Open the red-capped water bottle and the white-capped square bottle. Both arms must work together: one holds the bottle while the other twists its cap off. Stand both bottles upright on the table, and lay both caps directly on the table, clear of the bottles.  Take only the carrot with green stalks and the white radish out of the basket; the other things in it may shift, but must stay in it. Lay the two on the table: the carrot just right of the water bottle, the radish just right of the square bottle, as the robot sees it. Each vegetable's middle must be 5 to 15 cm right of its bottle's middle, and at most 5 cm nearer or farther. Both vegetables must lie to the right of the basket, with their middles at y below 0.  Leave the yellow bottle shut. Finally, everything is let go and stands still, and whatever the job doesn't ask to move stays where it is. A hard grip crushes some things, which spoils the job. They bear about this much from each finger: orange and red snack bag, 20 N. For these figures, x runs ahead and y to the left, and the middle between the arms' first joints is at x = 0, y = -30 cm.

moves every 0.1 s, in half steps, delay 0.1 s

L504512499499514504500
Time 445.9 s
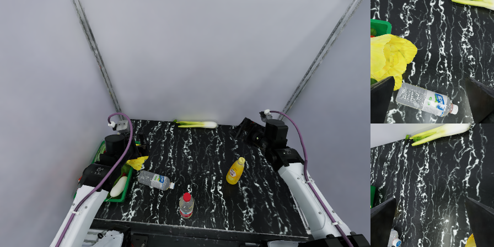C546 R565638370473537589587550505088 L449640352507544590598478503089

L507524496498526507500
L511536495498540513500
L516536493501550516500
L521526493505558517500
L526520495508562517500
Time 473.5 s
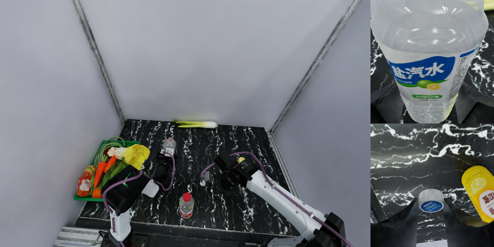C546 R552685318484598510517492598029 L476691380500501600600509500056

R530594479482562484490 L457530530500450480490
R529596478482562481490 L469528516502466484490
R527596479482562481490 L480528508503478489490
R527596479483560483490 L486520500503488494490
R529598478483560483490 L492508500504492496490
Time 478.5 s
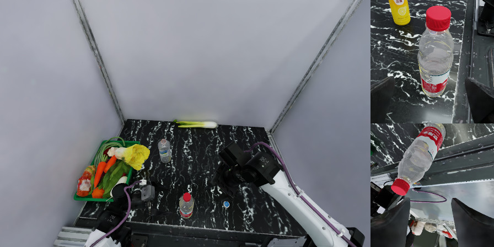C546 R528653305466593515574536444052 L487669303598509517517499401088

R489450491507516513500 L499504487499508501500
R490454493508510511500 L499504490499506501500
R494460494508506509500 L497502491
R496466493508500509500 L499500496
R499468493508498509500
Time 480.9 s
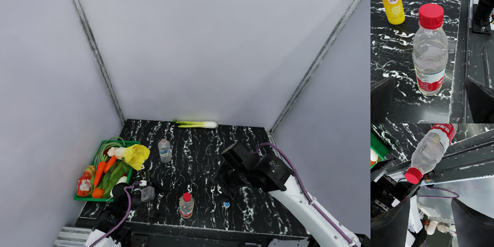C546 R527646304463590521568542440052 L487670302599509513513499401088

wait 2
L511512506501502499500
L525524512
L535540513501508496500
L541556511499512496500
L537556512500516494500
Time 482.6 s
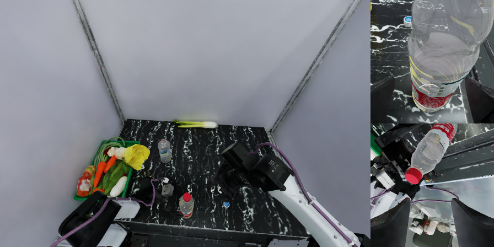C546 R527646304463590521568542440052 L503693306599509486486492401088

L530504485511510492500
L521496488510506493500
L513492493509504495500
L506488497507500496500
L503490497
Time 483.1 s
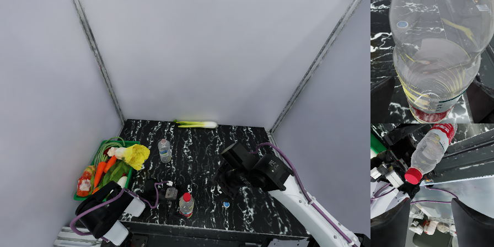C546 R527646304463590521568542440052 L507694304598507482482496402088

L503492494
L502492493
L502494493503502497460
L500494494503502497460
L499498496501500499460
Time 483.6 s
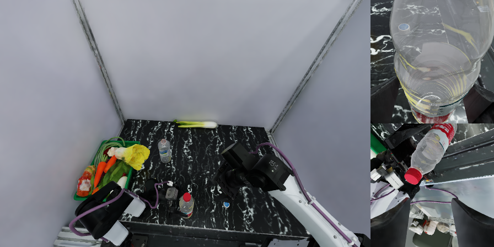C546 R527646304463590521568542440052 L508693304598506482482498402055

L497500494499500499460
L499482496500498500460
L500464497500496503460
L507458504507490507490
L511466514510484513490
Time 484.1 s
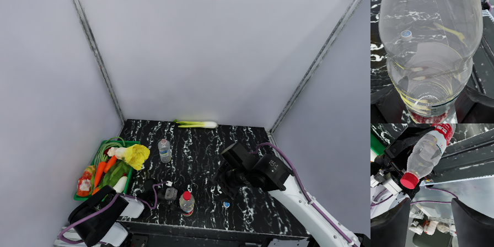C546 R527646304463590521568542440052 L508686303598504483482504402054

L518492527509478524490
L518514536511474534490
L515530538512474541490
L511536537512476544490
L505542534510478543490
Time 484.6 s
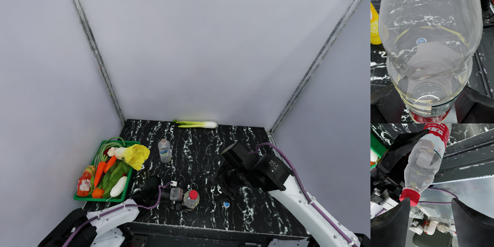C546 R527646304463590521568542440052 L512681307599516495492514401054

L498540527505484534490
R496502499500500497500 L497534523507488530490
R490504498500500494500 L498526521507490527490
R486504497499500490500 L502516520509492524490
R484504498500502489500 L504514518508494523490
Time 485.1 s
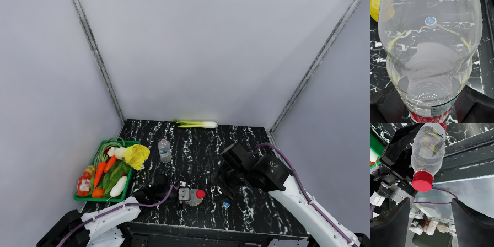C546 R526647303464591520569541441052 L513685310595532503497517402054

R490500501500502492500 L501516516507496519490
R499492501503504494500 L498514513503498514490
R504486501 L500514508501498510490
R504486501 L501508507501500507490
R503486500 L503504506
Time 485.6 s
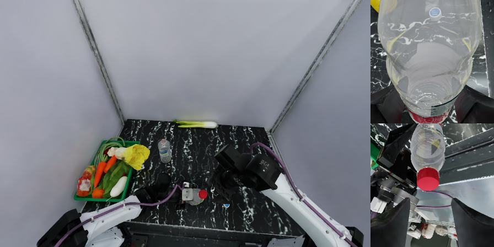C546 R524649303467592520570538440052 L513687311592538506498519402054

R503488500 L503504506
R500490500 L503502506
L503500503
hold
hold
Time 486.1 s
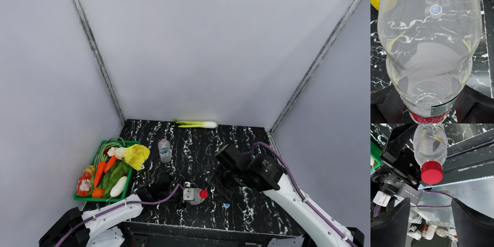C546 R525647303468592521570538440052 L513687312591540506497520402054

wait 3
R496512504
R491524505
R486540511503500503500
R481556512
R480554514
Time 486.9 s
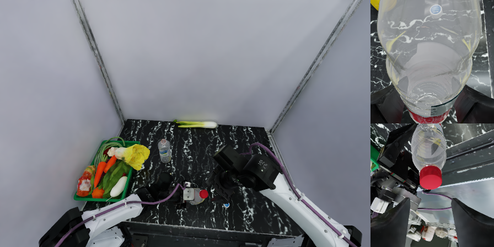C546 R524653304470593519571536439052 L513688312591540506497520402054

R478542515506500506500
R484522512507500507500
R490512510506500506500
R496504504506500506500
R499504501
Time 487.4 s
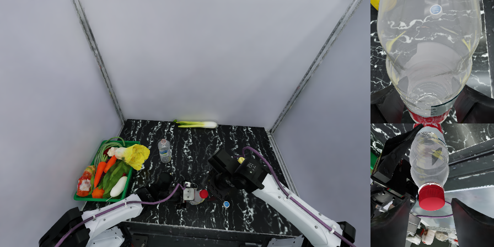C546 R521657306468593520570537440052 L513688312591540506497520402054

R501506499503500503460
R501506499501500501460
R501504499501500501460
R500504500501500501471
R500504500516456490471
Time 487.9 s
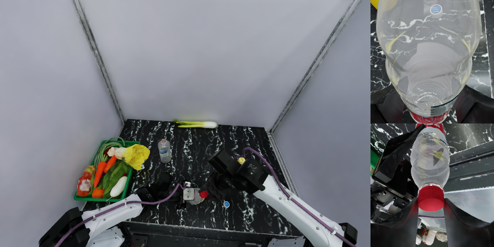C546 R521658306467592522570539440030 L513688312591540506497520402054

R499502501532412478471
R499502501547374468490 L503500500
R496500501554350461490
R497500500557340461490 L503500500
R497500500557336459490 L504502501
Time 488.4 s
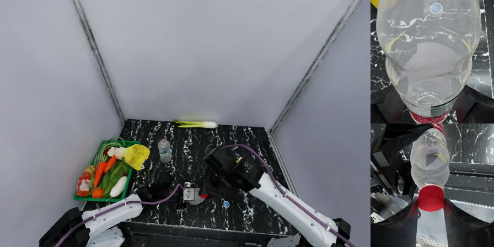C546 R521658306467592523594533501030 L513688312591541506497520402054

R500500500557336459490 L506502503
R500500500556336457490 L506502503
R500500500556336457490 L504502504
R501498501556336457490 L504500507
R500500500556334457490 L503500509
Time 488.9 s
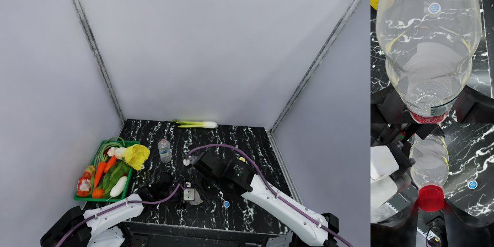C546 R521658306467591524555498584030 L513689312591541505496519402054

R499500501556334457490 L504496510
R500500500556334457490 L504494510
R501500501556336457490 L503494509
R503490500540380470490 L503492509
R503482500526422481490 L503492509
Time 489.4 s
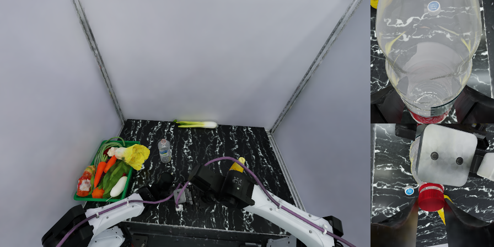C546 R521658305468592522463466586030 L513689312591541504496519402054

R503484500512460489490 L501494510
R506484497504478493490 L498498507
R507478496501486496490 L499500504
R510474493500490497490
R511470492499494499490
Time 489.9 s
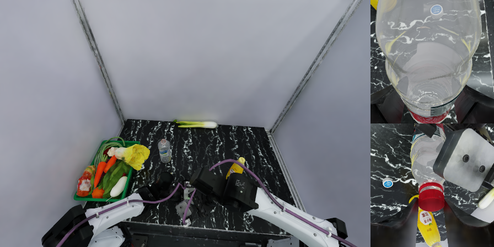C546 R521656306468592522449463578030 L514688313592540505497520402054

R513472490
R509476492
R506478494
R503482497
R500482497
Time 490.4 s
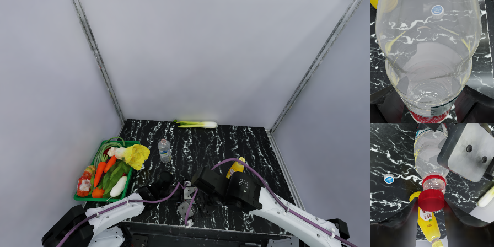C546 R523655305469593522448464578030 L514688313592540505497520402054

R500484497
R500484497
R499488499
R500494497
hold
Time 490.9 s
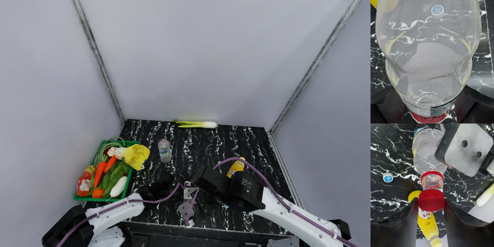C546 R523652305468592522448463577030 L514688313592540505497520402054

hold
R497504497
R497502500
hold
hold
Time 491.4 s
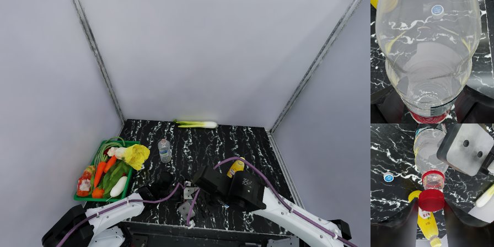C546 R523652304468592521447464577030 L514688313592540505497520402054

hold
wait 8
R516502499 L497492514495498489490
R531504498499502499490 L494482528492498477490
R550516497497504497490 L492472544488496464490
R568528496496508496490 L493468545487496457490
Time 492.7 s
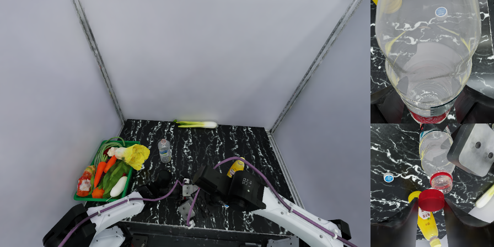C546 R524652305468592521447464577030 L512687318594534507501517402054

R576540496496508493490 L498468535485498456490
R572544497496508496490 L501464533488498456490
R566546500496506496490 L504464533490496457490
R565550501496506496490 L505468534491494459490
R562550501496506496490 L511488534491488467490
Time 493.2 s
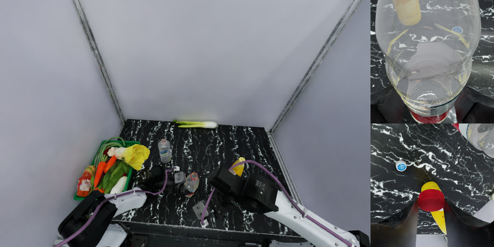C546 R538659305473594520451469581030 L512686327599514510509505401054

R561550500496504496490 L513504534491482473490
R559552498496504496490 L515520524493480484490
R559552498494504494490 L515530519496478493490
R559556498494504494490 L508526511501482496490
R558556500493506496490 L504524507503488497490
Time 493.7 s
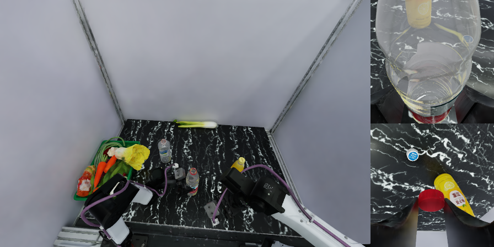C546 R550667305477596519455473585030 L515692331598508516517497401054

R557560498493506493490 L496514507503490497490
R555560497493506493490 L496504504504492496490
R552564497492504491490 L494504503500492497490
R552566497492506491490 L493504501500494497490
R550568497490506490490 L493504501499494499535
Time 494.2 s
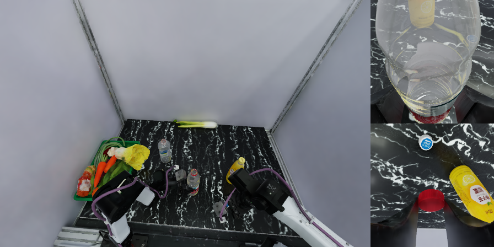C546 R561677306483597516459478589030 L516693331598507518518499402054

R547570497489508488490 L493504498499494499535
R542574498489508488490 L476490492497496500532
R541576497488510487490 L459472492
R538574496486510486490 L441450488
R537570498488508487490 L429430490
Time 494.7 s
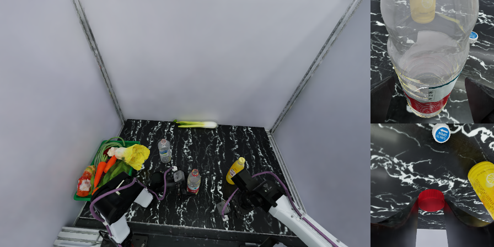C546 R568688306490599510464487592030 L511692331597507522522498403088

R534562498489508488490 L431438480500502500500
R535560496489506488490 L431454475493502501500
R534560495489506488490 L430468470486502503500
R534560492489506488490 L431472472483502503500
R538568491488506487490 L430470473480498500500
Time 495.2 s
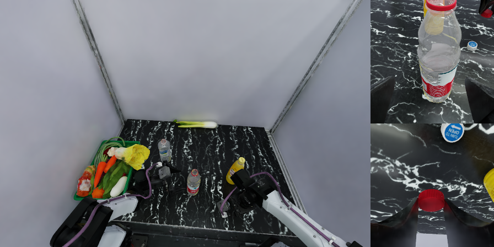C546 R572697308494600505469493595030 L497676331596501527527502404088

R540574489488506487490 L430470473477496500500
R538580491489506486490 L428480475473490498500
R534580489490506487490 L431490477470486498500
R526568489493502490490 L433504479467482501500
R521556491496502493490 L434516480465478504500
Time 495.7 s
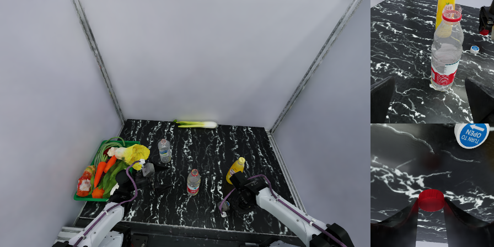C546 R576710308499600500472500596030 L482667330592499538538498408088

R517538489 L431524480465474506500
R516526488 L430528482464474509500
R516518482497500494490 L430530485467472512500
R519518479494500494490 L431528486469472514500
R520518475493500493523 L432526485473474515500
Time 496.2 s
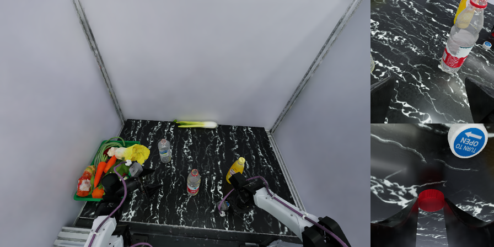C546 R576712310498600502472497596030 L468669329581510557558486420088

R520516475493500493523 L432526482473474515500
R522490476493502493522 L431526480473474515471
R519460485496504496500 L433524479474474516471
R536440485500516497500 L437522478476476515480
R553426488504528499500 L442522478476478515500
